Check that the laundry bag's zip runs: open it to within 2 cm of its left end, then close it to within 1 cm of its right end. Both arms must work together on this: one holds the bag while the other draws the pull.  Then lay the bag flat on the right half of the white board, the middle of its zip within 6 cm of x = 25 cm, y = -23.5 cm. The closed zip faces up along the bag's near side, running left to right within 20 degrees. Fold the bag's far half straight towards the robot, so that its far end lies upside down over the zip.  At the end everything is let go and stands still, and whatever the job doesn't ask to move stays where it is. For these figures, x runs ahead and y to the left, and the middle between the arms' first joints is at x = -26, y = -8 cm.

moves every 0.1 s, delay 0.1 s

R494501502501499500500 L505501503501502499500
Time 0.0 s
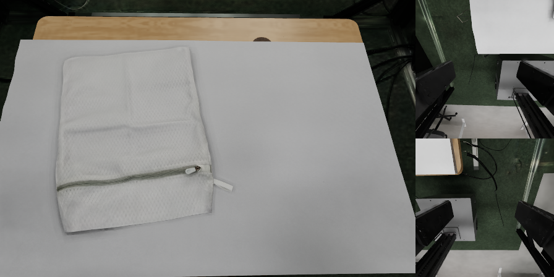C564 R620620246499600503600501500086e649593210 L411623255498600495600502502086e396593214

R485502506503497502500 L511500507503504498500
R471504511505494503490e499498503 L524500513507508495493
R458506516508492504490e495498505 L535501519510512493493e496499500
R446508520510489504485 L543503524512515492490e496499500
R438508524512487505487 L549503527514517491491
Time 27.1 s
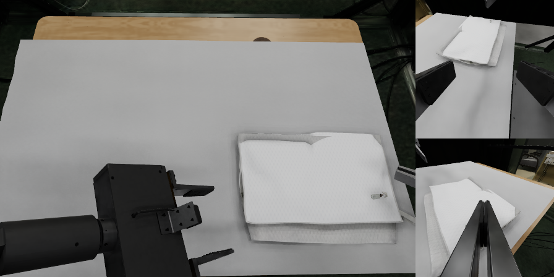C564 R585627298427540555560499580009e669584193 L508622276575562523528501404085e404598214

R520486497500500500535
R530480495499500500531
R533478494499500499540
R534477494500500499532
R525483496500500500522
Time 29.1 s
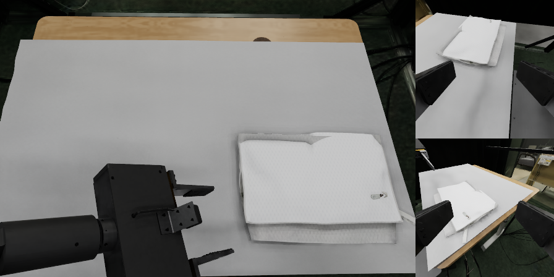C564 R603615295427542555560501580086e677575187 L508622276575562523528501404085e404598214

done
